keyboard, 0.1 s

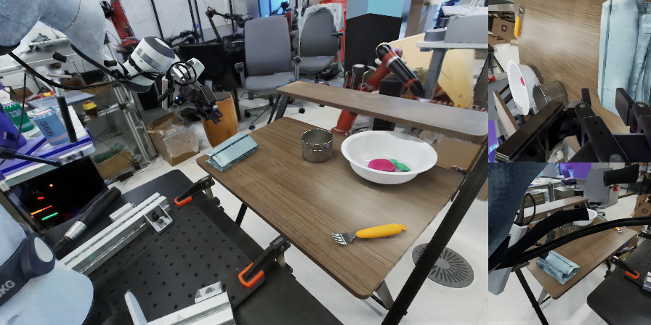R -133 298 742, 58 60 -55, -41 80 44, 31. Camera 425, -8 55 83, 99 14 0

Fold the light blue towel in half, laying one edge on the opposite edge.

> f1 x1
